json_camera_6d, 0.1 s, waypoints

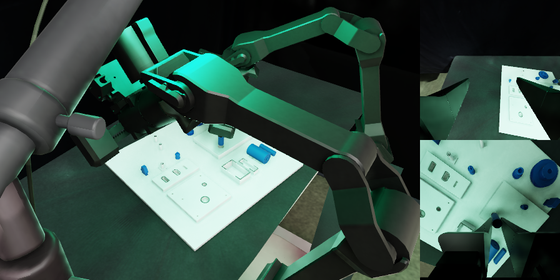R 31 -22 944, -19 73 65, 20 -62 76, 12. L -162 -21 600, -62 18 76, 60 -52 61, 86. Camera 652, 0 -78 -63
{"right": {"position": [0.031, -0.022, 0.944], "rotation": [-0.961, -0.276, 0.027, 0.200, -0.624, 0.756], "gripper": 0.012}, "left": {"position": [-0.162, -0.021, 0.600], "rotation": [-0.503, -0.837, -0.216, 0.603, -0.518, 0.607], "gripper": 0.086}}

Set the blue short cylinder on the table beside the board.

{"right": {"position": [0.043, -0.037, 0.962], "rotation": [-0.961, -0.275, 0.028, 0.200, -0.624, 0.755], "gripper": 0.000}, "left": {"position": [-0.162, -0.020, 0.601], "rotation": [-0.503, -0.837, -0.216, 0.603, -0.518, 0.607], "gripper": 0.086}}
